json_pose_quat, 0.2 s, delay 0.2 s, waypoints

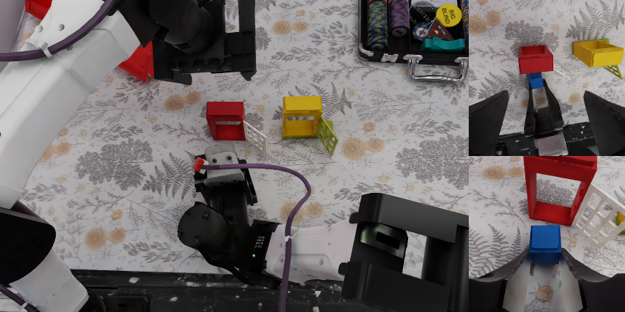R 262 72 37, 96 14 -23, 16 -98 8, 32. L 342 72 210, 40 -17 -90, -5 -99 16, 90. Camera 7 -2 705, 37 8 -92, 2 -100 -8
{"right": {"position": [0.262, 0.072, 0.037], "rotation": [0.017, -0.778, -0.087, -0.622], "gripper": 0.032}, "left": {"position": [0.342, 0.072, 0.210], "rotation": [0.083, 0.974, -0.009, 0.209], "gripper": 0.090}}

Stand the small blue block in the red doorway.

{"right": {"position": [0.277, 0.074, 0.040], "rotation": [0.014, -0.766, -0.051, -0.640], "gripper": 0.028}, "left": {"position": [0.342, 0.072, 0.211], "rotation": [0.081, 0.974, -0.008, 0.210], "gripper": 0.091}}
